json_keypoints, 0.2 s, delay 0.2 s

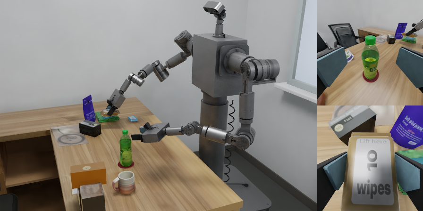R 548 -463 116, 57 0 -82, -1 -100 0, 64. L 499 105 198, 71 -66 -25, -68 -73 0, 82. Base. Camera 886 1583 908, -30 -89 -34, -95 32 0
{"right": {"points": [479.4, -462.2, 214.6, 548.7, -420.5, 116.4, 548.0, -504.9, 116.3]}, "left": {"points": [414.1, 184.6, 228.1, 464.1, 68.1, 197.4, 533.6, 142.3, 197.6]}, "base": [0.0, 0.0, 0.000]}

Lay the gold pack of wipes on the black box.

{"right": {"points": [497.3, -455.2, 238.8, 567.6, -414.7, 141.7, 567.1, -495.4, 141.2]}, "left": {"points": [414.2, 184.6, 228.1, 464.0, 68.1, 197.5, 533.8, 142.5, 197.7]}, "base": [0.0, 0.0, 0.003]}
